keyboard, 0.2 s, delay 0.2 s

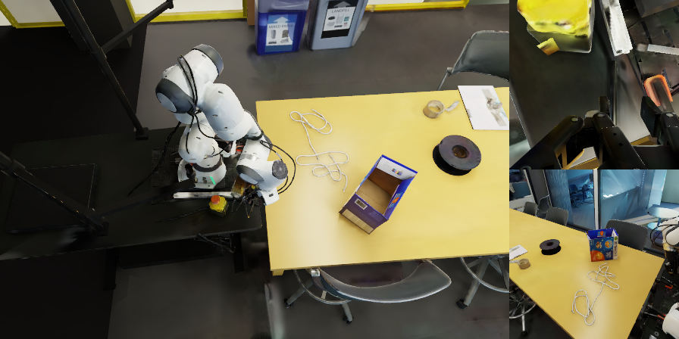R -42 1327 553, -38 92 10, 26 0 97, 33. Camera 1449, 0 89 46, 100 0 0

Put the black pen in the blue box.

> x1
